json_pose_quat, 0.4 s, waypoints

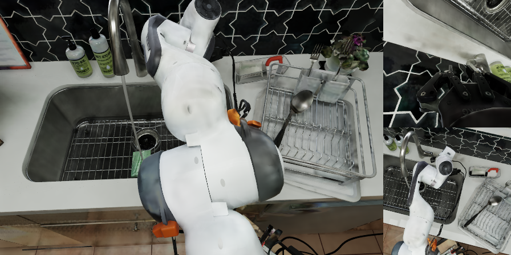R 514 669 371, 19 52 -83, -94 35 1, 43. Camera 2 143 993, 40 36 -84, 67 -75 0
{"arm": {"position": [0.514, 0.669, 0.371], "rotation": [0.237, -0.546, 0.785, 0.169], "gripper": 0.043}}

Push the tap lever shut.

{"arm": {"position": [0.478, 0.678, 0.379], "rotation": [0.248, -0.543, 0.784, 0.170], "gripper": 0.042}}
